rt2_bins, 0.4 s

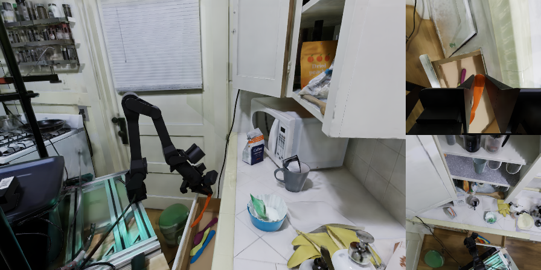R 280 -76 -36, 54 -25 -81, 46 -72 52, 15. Camera -73 -691 510, 45 82 -36, 87 -50 -4

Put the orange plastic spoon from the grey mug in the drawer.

0 130 125 111 146 120 121 255
